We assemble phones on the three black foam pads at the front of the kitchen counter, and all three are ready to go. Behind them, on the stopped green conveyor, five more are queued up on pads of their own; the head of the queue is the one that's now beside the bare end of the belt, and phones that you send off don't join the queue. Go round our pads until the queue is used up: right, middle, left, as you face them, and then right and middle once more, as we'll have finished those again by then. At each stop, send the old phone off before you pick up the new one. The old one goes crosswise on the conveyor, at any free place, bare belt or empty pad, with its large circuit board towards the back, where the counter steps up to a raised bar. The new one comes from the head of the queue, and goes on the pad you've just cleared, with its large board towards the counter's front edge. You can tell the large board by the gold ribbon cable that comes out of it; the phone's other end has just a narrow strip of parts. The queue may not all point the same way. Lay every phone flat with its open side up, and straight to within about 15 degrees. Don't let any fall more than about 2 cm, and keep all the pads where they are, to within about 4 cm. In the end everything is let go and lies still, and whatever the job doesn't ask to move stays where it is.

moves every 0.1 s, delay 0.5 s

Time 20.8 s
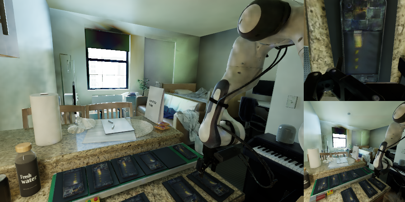C512 R567623413499600502415501448089e582460363

R479517486499503499500
R491526494499503499500
R498531500
R500534503
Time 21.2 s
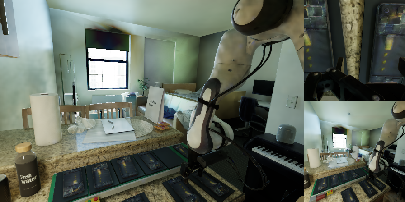C512 R546623401499600501414500449089e572459358

R498530504
R497526504
R496519504
R496514504
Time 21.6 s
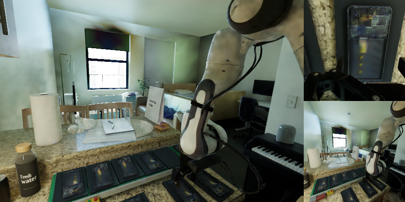C512 R538624396499600501413499451089e567460356

R496511504
R497510504
R497510503
R497509502
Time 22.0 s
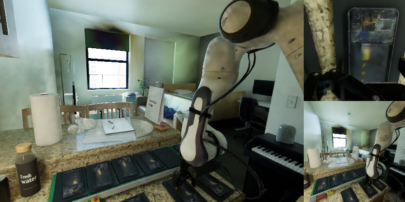C512 R539630395499600500413499451089e564464359

R498507501
R499505501
R500502501
R501499501
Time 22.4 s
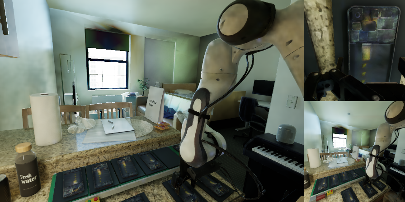C512 R539631396499600500412499452089e563465360

R502498501
R501497500
R501497500
R500497499
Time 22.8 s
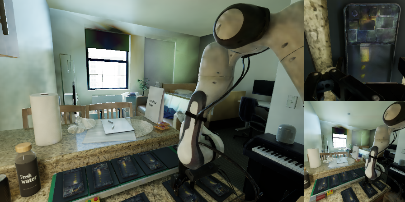C512 R538634396499600500412500453089e562467362

R500497499
R500497499
R500497499
R500497499
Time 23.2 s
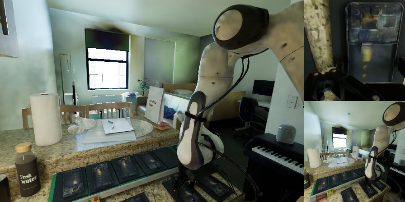C512 R538634397500600500412500452089e561468362

R500498499500500500474
R501498499500500500474
R501498498500500500476
R501498498499500499486
R501490498499500499487
R501482498499500499487
R502459498
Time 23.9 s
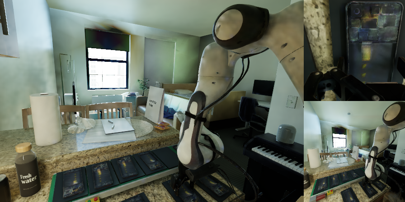C512 R538634397500600500412500452081e561467362

R502439498
R502433502499508500490
R501434505500515500490
R500454511499530500490
R498474516499542499490
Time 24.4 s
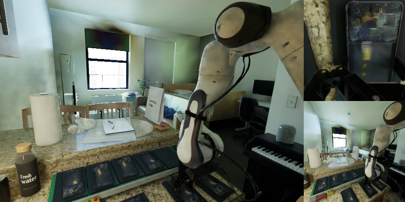C512 R537632397499600501412500452076e563465359

R495490524498554499490
R492500533498562499490
R488503540498567499490
R487507545498569499490
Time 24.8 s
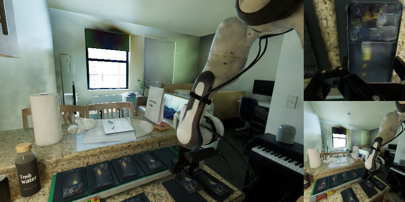C512 R537615400499600501409500459076e569455349

R487509547498570498490
R487511548498570498490
R488512549498570498490
R488512549498570498490
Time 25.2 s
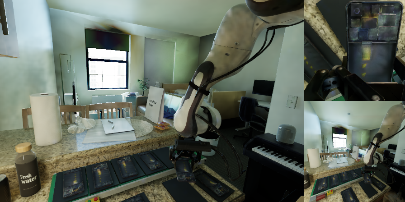C512 R536608406498600501401498511076e570452345

R488512549498570498490
R488511549498570497490
R489511549498570497490
R489511550498570497490
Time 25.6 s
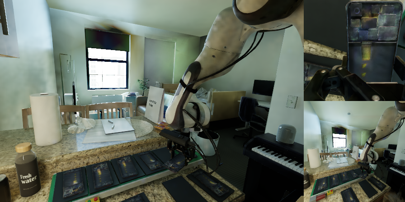C512 R532608417498600501431498573076e565456347

R490512550498569497490
R490512550498568497490
R492515545498559497490
R493517540499551497490
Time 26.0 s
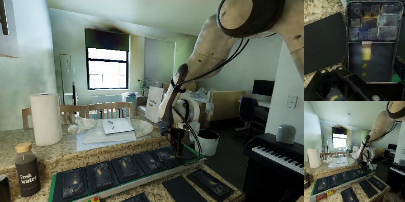C512 R529608429497600501495499600076e558461349

R496525530499537497490
R498531522499526496490e472541511
R500534515499515496490e473539508
R501533512499509496490
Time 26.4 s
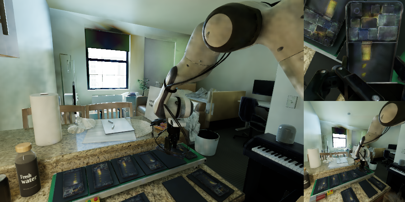C512 R526607441497600500560501580076e551468352

R501529510499505496490
R502524509499504497490
R504519510499503498490e484524503
R504515509499503498490e485523501
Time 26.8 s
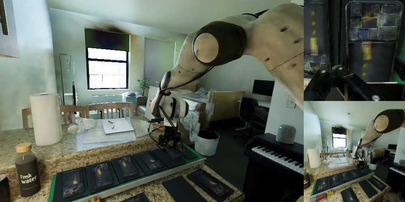C512 R524611447497600500584502554076e546475355

R504512508
R503511507
R503510507
R504510507
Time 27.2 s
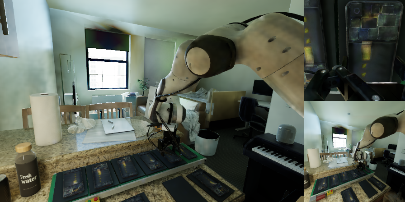C512 R523617448498600500587501550076e542480355

R505509507
R505509506
R503507504
R501504503
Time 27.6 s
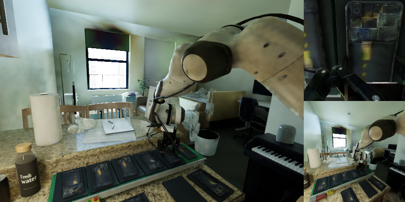C512 R523618448498600500588501548076e539483355

hold
hold
hold
hold
